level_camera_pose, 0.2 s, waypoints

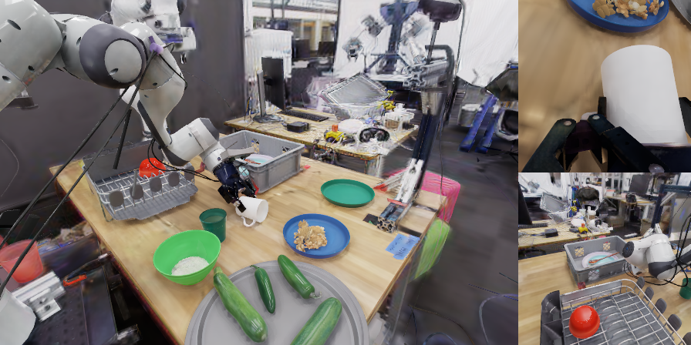R -51 464 726, 55 61 -57, -56 -24 -79, 69. Camera 502, -2 43 90, 100 5 0
R487616431555561443444476421069

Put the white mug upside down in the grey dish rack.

R486610432555561443444476421029
